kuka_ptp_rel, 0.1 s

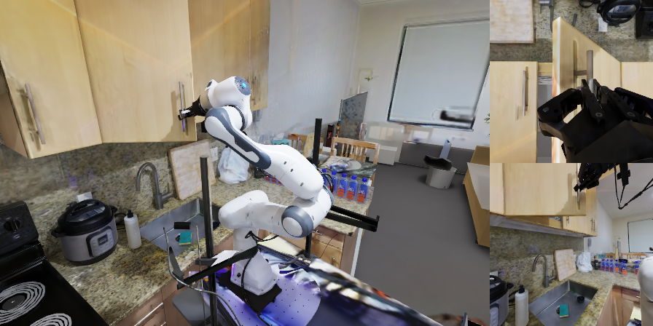R joints 1 -83 10 -139 9 125 3, 253 107 701, 92 9 -39, -11 99 -1, 13. Camera -667 680 883, 66 -67 -34, -71 -70 0

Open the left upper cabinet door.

PTP_REL {A1 0.06, A2 -0.13, A3 -0.09, A4 -0.14, A5 0.08, A6 0.11, A7 -0.13}
GRIP(23.5)
